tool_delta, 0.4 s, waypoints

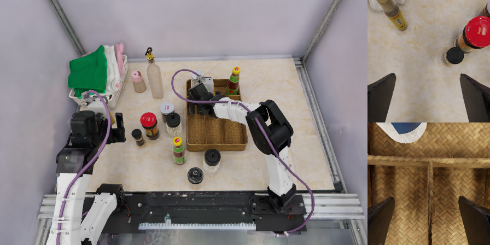R 60 918 600, 0 73 68, 100 -1 1, 86. L -290 722 394, 0 58 82, 100 1 0, 88. Camera 952, -3 87 50, 100 4 0

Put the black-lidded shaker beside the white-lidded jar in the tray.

R543496445499501498501 L500500500
